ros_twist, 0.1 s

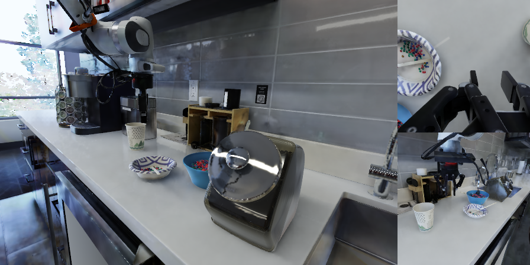R 570 101 154, -1 -3 -100, 76 65 -3, 36. Camera -6 -442 280, 86 46 -22, 48 -88 3

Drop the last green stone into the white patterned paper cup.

twist: {linear: {x: -0.072, y: -0.118, z: -0.012}, angular: {x: 0.01, y: 0.00, z: -0.52}}
gripper: {position: 0.036}
